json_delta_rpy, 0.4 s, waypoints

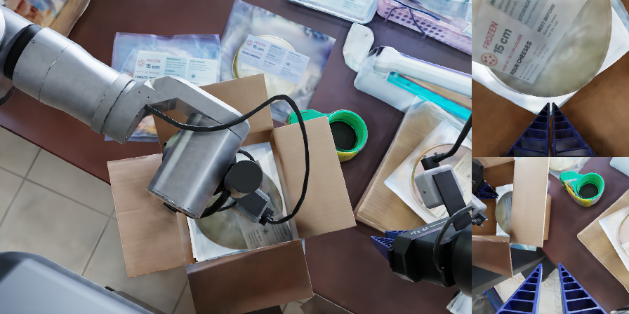R 321 -251 232, 4 53 -85, 66 -65 -37, 25. L 290 33 136, 1 8 -100, -99 12 0, 6. Camera 192 -89 1004, 18 9 -98, 44 -90 0

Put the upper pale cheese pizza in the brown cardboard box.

{"right": {"position": {"x": -0.1, "y": -0.1, "z": -0.1}}, "left": {"position": {"x": -0.9, "y": -2.6, "z": 41.2}, "rotation": {"roll": 0.5, "pitch": -0.1, "yaw": -0.1}, "grip": 0.20}}
